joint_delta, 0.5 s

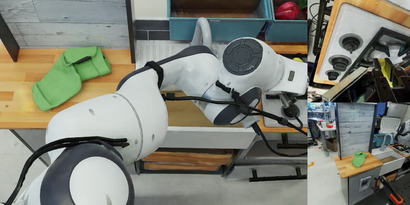R joints -3 100 -59 -55 73 155 13, 654 -522 79, 24 -50 -83, 90 43 1, 11. Camera 230 -196 922, 41 0 -91, 0 -100 0

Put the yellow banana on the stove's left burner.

R490501512512482507508489
